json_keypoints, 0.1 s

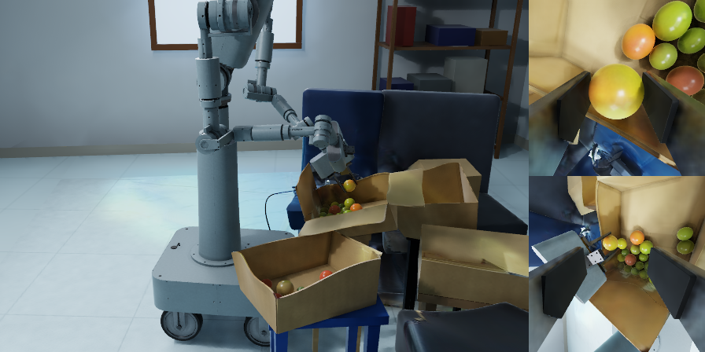R 465 -164 387, 26 68 -69, 11 -73 -68, 62. L 497 9 239, 54 6 -84, -80 -27 -54, 48. Base. Head -24 71. Camera 388 -2063 1027, -10 93 -34, 99 11 0
{"right": {"points": [433.5, -245.2, 469.8, 460.5, -133.9, 415.3, 469.2, -193.4, 359.7]}, "left": {"points": [432.5, 2.0, 339.8, 470.1, 0.2, 220.8, 524.7, 18.6, 257.4]}, "base": [0.0, 0.0, 0.000], "head": [-0.419, 1.239]}

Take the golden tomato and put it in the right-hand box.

{"right": {"points": [433.3, -245.0, 469.8, 460.4, -133.7, 415.4, 469.1, -193.6, 359.5]}, "left": {"points": [432.7, -0.3, 350.8, 469.7, -12.4, 232.7, 523.5, 4.2, 265.9]}, "head": [-0.418, 1.237]}
